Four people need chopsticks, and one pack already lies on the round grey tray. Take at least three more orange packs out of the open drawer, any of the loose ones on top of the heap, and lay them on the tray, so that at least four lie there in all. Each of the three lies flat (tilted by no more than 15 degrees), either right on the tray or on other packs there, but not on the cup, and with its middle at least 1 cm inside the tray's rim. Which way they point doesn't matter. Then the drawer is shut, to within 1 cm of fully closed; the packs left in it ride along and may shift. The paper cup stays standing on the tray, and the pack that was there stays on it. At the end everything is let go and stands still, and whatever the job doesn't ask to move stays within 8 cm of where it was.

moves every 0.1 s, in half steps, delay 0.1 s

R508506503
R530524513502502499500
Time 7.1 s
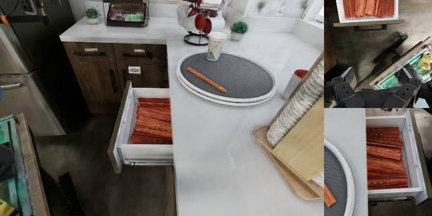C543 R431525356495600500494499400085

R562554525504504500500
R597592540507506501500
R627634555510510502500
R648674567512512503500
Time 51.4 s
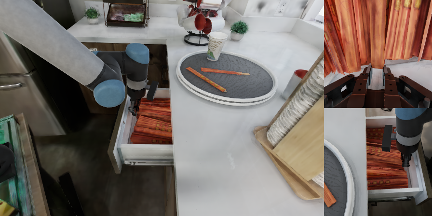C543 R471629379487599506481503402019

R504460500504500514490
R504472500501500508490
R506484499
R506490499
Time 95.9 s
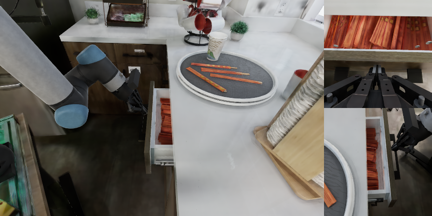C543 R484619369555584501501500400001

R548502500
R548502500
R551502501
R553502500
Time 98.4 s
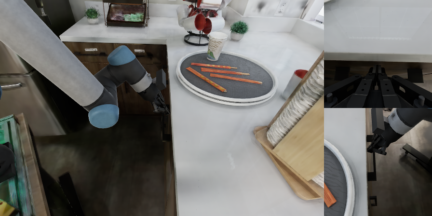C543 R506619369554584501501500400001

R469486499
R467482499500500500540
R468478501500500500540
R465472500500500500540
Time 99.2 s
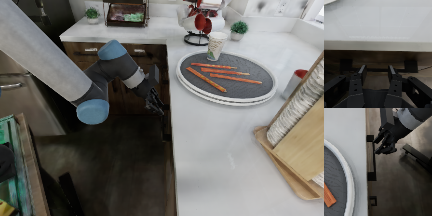C543 R500614369554584501501501400041

R463464501500500500540
R471472500500500500537
R478482499500500500524
R485490500500500500509
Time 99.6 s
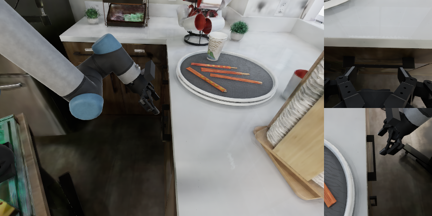C543 R497610369554584501501500400078

R489494500
R492496501
R492498501
R494498501
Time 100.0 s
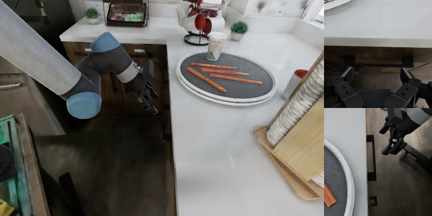C543 R496609369554584501502500400085

R494500501
hold
hold
hold
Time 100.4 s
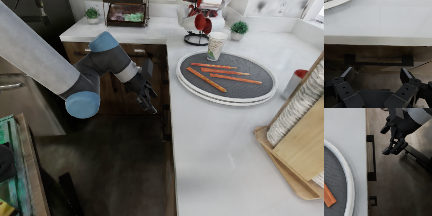C543 R495609369554584501502500400085

hold
hold
hold
hold
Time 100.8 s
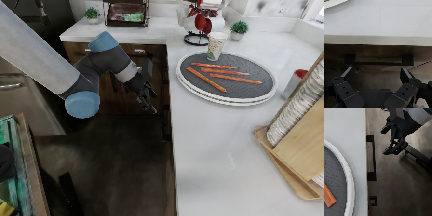C543 R495609369554584501501500400085

hold
hold
hold
hold
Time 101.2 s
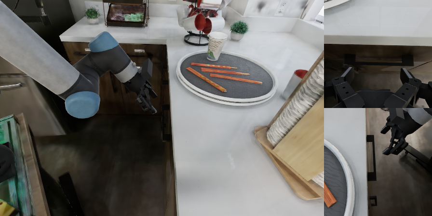C543 R495609369554584501501500400085

hold
hold
hold
hold
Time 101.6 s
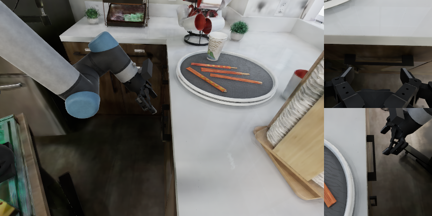C543 R495609369554584501501500400085

done
